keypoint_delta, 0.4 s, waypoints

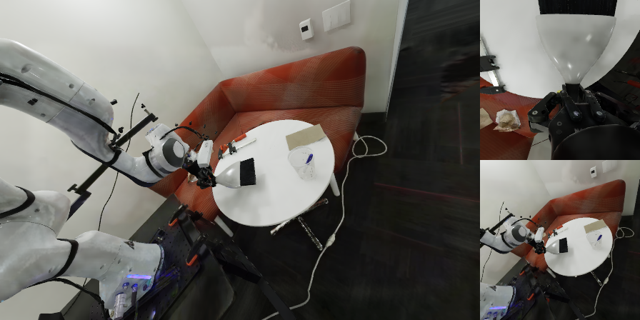R -410 495 449, 2 100 0, -1 0 -100, 35. Camera 574, -35 64 68, 88 48 0

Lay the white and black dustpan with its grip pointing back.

R619508498483500462505501539
